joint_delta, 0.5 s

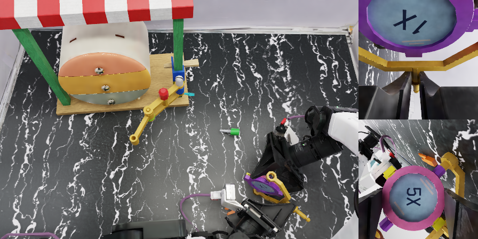R joints -5 107 60 -66 -48 -3, 214 -200 73, -20 76 -62, -29 -65 -70, 79. L joints -83 139 66 72 -42 -90, 152 -247 75, 77 -64 0, 0 0 100, 11. Camera -7 10 853, 44 1 -90, 3 -100 0

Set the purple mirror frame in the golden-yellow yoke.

R499503500500496500510 L501498500501498501489
